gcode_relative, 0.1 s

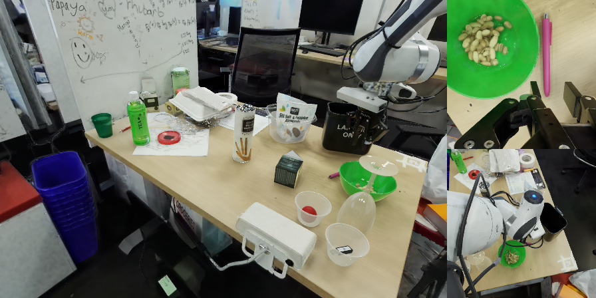R 517 -264 117, -2 7 -100, 97 -26 -4, 33. Camera 258 521 527, 65 -55 -53, -63 -77 2

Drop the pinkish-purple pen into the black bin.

G91 G1 X-0.8 Y-3.3 Z-1.1 A0.0 B0.0 C0.3 S33.6
